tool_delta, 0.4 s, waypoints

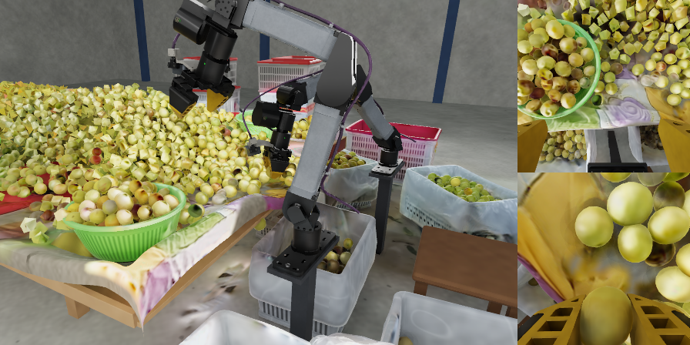R 42 388 1061, -22 97 -8, -28 1 96, 29. L -142 153 835, -39 88 25, 54 0 84, 93. Camera 823, 0 34 94, 100 0 0

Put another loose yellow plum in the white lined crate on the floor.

R510504471506507501497 L500500500
